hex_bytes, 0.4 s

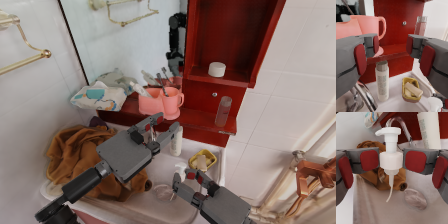R 45 595 347, -70 14 70, 67 45 58, 11. L 5 416 456, 68 0 74, 74 4 -68, 66. Base. Camera 475, 0 63 78, 100 0 0

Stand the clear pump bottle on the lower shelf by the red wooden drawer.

800800800800800800FFB80080080080080080065780280880C
